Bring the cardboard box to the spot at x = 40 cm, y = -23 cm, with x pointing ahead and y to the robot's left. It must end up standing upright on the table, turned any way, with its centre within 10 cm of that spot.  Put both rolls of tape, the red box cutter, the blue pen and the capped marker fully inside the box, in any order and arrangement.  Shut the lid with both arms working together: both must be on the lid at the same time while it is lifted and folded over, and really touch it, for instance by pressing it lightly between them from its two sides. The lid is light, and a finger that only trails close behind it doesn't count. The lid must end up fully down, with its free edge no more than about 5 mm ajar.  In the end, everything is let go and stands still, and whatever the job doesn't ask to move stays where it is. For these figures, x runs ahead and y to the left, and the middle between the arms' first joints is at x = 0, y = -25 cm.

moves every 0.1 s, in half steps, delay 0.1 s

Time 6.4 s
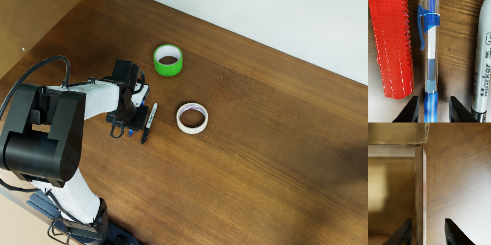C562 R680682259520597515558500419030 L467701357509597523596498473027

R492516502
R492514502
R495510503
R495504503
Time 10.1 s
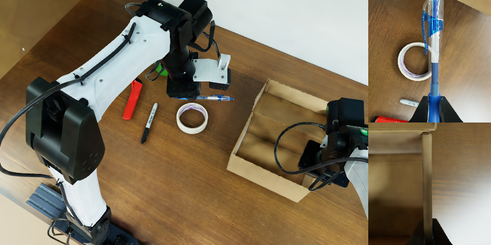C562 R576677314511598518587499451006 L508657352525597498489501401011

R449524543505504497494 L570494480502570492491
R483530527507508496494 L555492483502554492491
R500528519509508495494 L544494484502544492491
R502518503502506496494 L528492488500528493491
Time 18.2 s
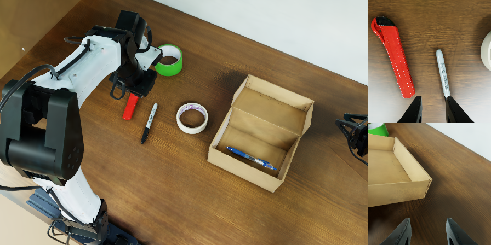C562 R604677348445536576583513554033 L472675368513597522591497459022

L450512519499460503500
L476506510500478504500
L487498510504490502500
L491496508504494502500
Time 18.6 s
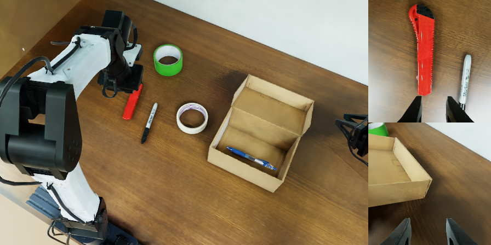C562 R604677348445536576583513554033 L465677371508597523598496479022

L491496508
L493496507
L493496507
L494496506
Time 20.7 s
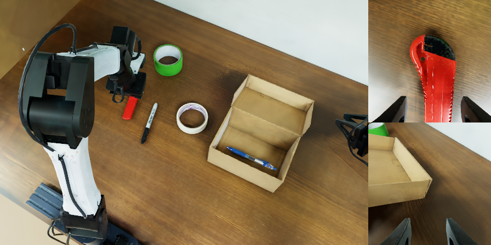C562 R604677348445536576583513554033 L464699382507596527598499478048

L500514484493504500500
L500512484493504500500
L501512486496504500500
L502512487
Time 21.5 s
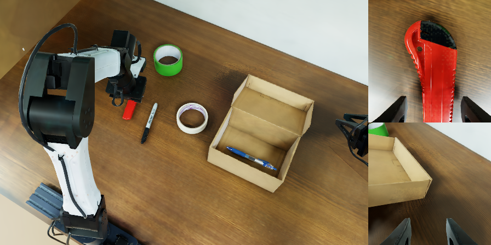C562 R604677348445536576583513554033 L464700380507597524597499476048

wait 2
L501500502500498500460
L501500502500498500460
L501500502500498500475
L501498502500498500476
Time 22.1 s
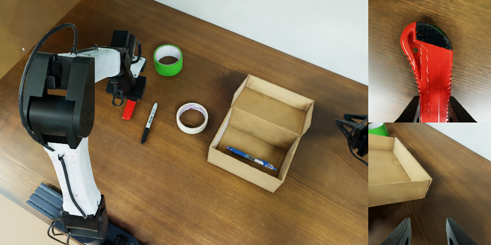C562 R604677348445536576583513554033 L464700380507597524597499476025

L501500502500498500476
L501500502500498500476
L504474500500502500490
L510448496500506500490
L518400496503512501490
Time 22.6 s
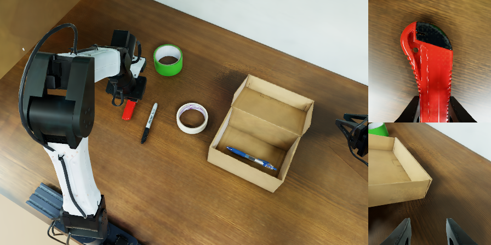C562 R604677348445536576583513554033 L464700379507597522597498477025

L526354505511518498490
L540314515520526497490
L549302515523532495490
L570320495520544495490
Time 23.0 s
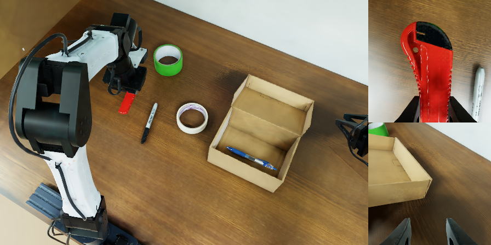C562 R604677348445536576583513554033 L467679376507598517595498469025

L587342477518556496490
L615378458518572496490
L631406446518584496490
L640444433516590495490
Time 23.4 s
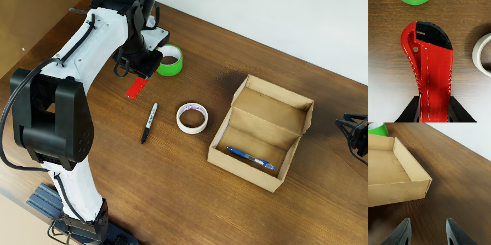C562 R604677348445536576583513554033 L480663372513598518583499445025

L640468430514594496490
L638484427514594496490
L640496426511594495490
L638506423510594496490
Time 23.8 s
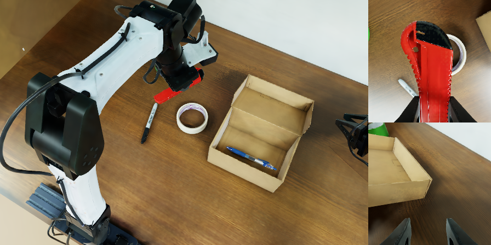C562 R604677348445536576583513554033 L506661360523597513543502410025

L636518424506594499490
L639520429508594498490
L643514431510594496490
L637510433509590495490
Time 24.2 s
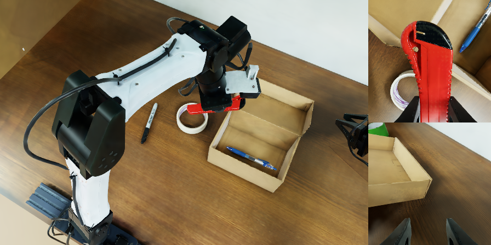C562 R604677348445536576583513554033 L526666349525597503502503400025

L632508433509588495490
L600504446505572497490
L577500457504558495490
L542492477504536495490
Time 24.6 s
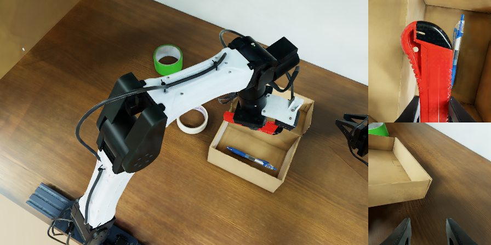C562 R604677348445536576583513554033 L546670340524597495462504408025

L522486489503522493490
L509484492501512494490
L507484493500508496490
L507484493500508496490
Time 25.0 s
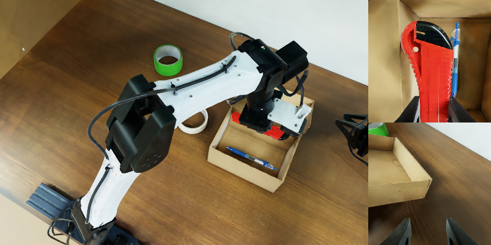C562 R604677348445536576583513554033 L549671339524597494453506412025

L507484493500506496490
L507488493501506497490
L503492493
L504494495
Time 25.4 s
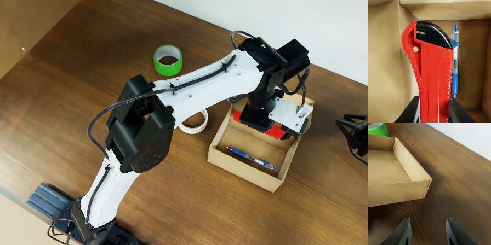C562 R604677348445536576583513554033 L550669338525597493451507413025

hold
hold
hold
hold
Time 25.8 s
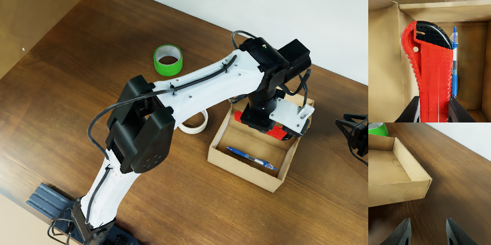C562 R604677348445536576583513554033 L550669338525596493450507413025

hold
L500520500507498496490
L501542502512498493490
L491572496519496493490
L483580496525496492490
L480574498527494490490
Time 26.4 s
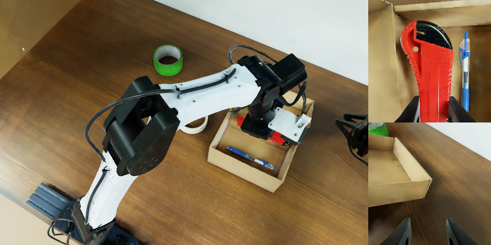C562 R604677348445536576583513554033 L554682338533594501450518415025

L478570502525492494490
L476562503518492498490
L477552505510492501490
L482542504507492503490
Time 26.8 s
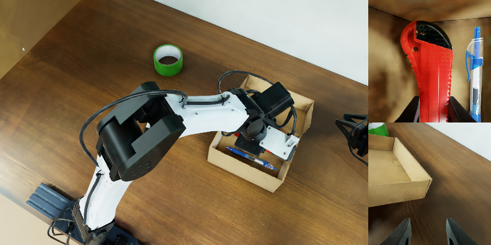C562 R604677348445536576583513554033 L553694338537592510452528417025

L483542503504494502490
L482538502503494505490
L478534499500494507490
L479528501500494507490
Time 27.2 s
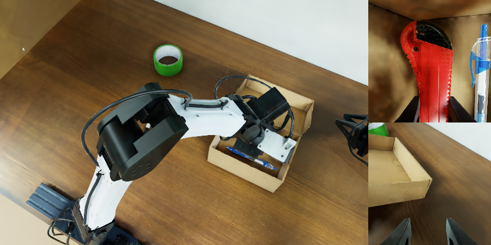C562 R604677348445536576583513554033 L553696338539591512452531418025

L481524500500494507490
L481524500500494507490
L481522500501494506490
L486520499500496504490
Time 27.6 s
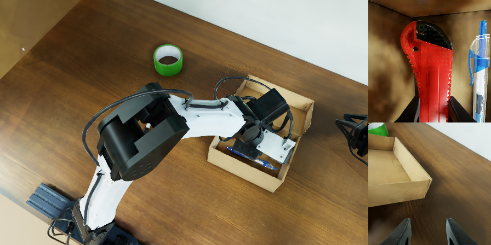C562 R604677348445536576583513554033 L552697338538592512453530417025

L491512501
L497504502
hold
hold
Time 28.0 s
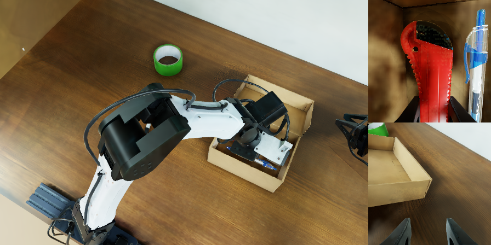C562 R604677348445536576583513554033 L551699338536592513453529417025

hold
L500500500500500500514
L500498500500500500512
L500498500500500500510
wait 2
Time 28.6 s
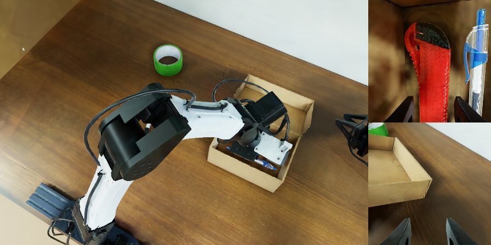C562 R604677348445536576583513554033 L551699338536592513453529417036

hold
L499474498497500502500
L498450497492502502500
L506396499489504502500
L520350502488506496500
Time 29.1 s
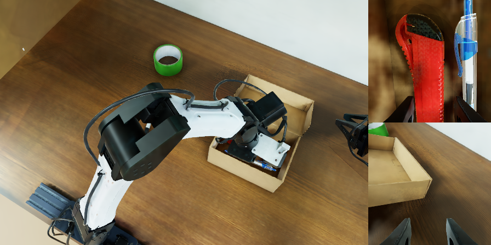C562 R604677348445536576583513554033 L547698336528596508451521415036

L524316504487502489500
L517302508486498485500
L472334519487468482500
L432374530489440481500
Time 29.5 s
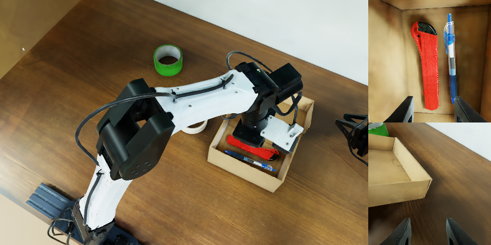C562 R604677348445536576583513554033 L546676335523597498451510413036

L390430535488414484500
L370476533488400488500
L363506530488392491500
L361514534490390495500
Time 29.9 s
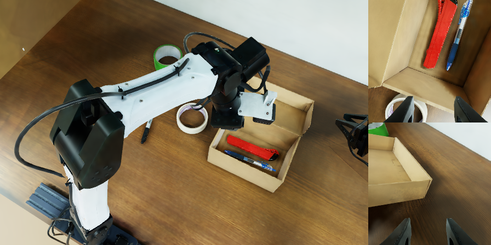C562 R604677348445536576583513554033 L525669341528596505498506400036

L359514537492388495500
L359510542496386493500
L358512540496386493500
L358514540497388495500
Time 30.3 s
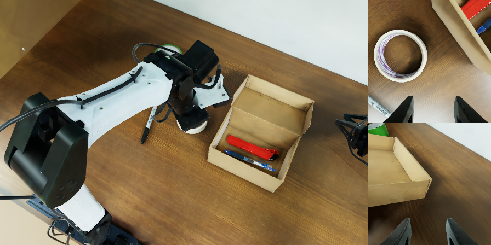C562 R604677348445536576583513554033 L505673345523596514547502412036

L364514539497392495500
L369514538498396497500
L397508530499416498500
L420502523501434497500
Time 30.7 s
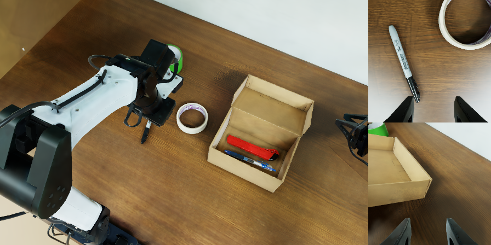C562 R604677348445536576583513554033 L483678350513597520587499451036

L456494513503462498500
L476492507504478500500
L491488505506490499500
L493488504506494499500
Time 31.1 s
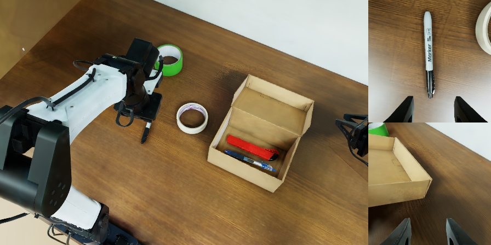C562 R604677348445536576583513554033 L476679352509597521596498470036

L493488504506498499500
L493486504506498499500
L495488503
L497492502
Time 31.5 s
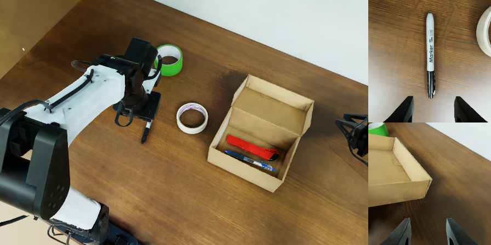C562 R604677348445536576583513554033 L476678352509597523596498472036

hold
hold
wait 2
L506510522
L511520545
